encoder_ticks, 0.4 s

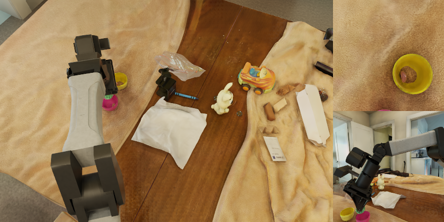R joints 44 135 122 -45 1 0, 402 377 78, 40 35 -84, 68 -73 2, 27. Camera 142 -6 752, 40 25 -88, 53 -85 0
2543,3582,3438,1535,2061,2050,27

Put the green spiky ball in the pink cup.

2541,3598,3422,1535,2050,2049,23
